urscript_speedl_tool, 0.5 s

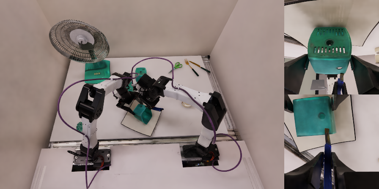R 48 815 450, -25 95 20, 60 -1 80, 13. L -34 882 474, 37 90 -23, 55 -1 84, 78. Camera 964, 0 84 55, 100 0 0

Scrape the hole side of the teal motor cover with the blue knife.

speedl(in_tool([0.000, 0.000, -0.001, 0.00, 0.00, 0.00]), a=5) # right
rq_move(255) # right
speedl(in_tool([0.000, 0.000, 0.000, 0.00, 0.00, 0.00]), a=5) # left
rq_move(86) # left
